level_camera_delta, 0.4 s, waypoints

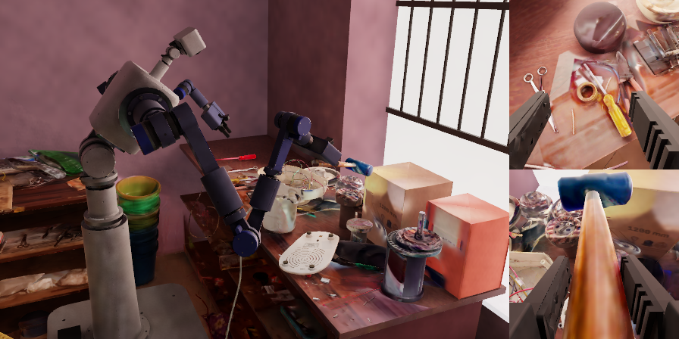R 252 512 1479, 61 62 50, 60 5 -80, 28. L -124 602 2145, 62 78 2, -11 11 -99, 45. Camera 849, 0 34 94, 100 0 0

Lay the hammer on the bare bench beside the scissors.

R462442571504471492472 L524412422506537508501
